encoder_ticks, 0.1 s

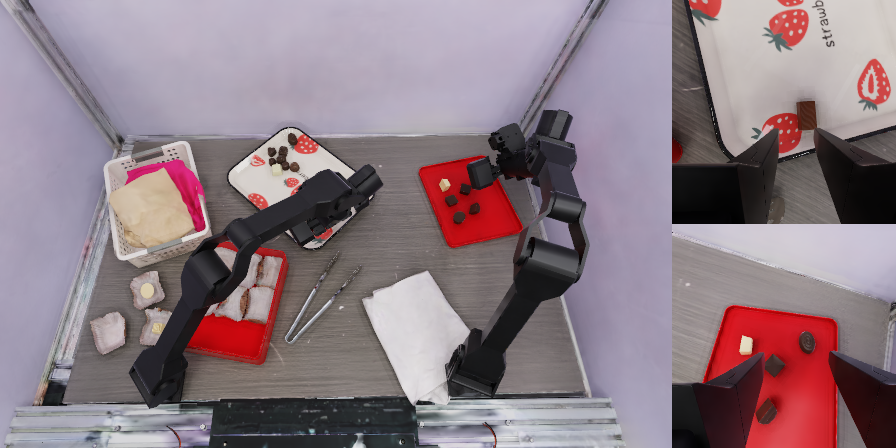R joints -22 112 85 -31 -24 -37, 473 -423 132, 60 20 -78, 36 -93 4, 50. L joints -50 133 118 -66 -23 -82, 360 -25 78, 38 15 -91, 53 -84 8, 27. Camera -115 -48 920, 48 0 -88, -1 -100 0
1794,3325,3015,1693,1774,1622,50,1476,3562,3386,1292,1790,1118,27

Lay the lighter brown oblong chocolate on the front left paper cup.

1794,3325,3015,1693,1774,1622,50,1476,3635,3481,1272,1788,1109,28
